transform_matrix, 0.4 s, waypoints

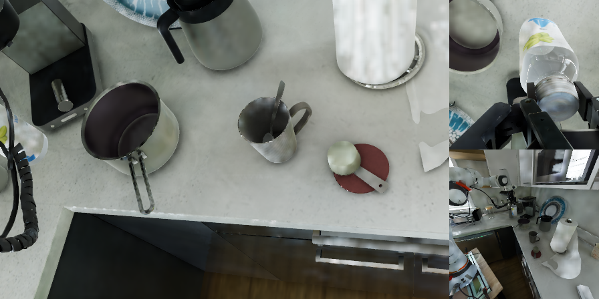R 686 120 315, 24 1 -97, 2 100 2, 40. Camera 168 -322 701, 53 17 -83, -28 -89 -35
matrix: -0.970 0.016 0.243 0.686 0.020 1.000 0.013 0.120 -0.242 0.018 -0.970 0.315; gripper: 0.040

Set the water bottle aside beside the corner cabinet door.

matrix: -0.965 0.045 0.260 0.697 0.045 0.999 -0.006 0.133 -0.260 0.006 -0.966 0.195; gripper: 0.000
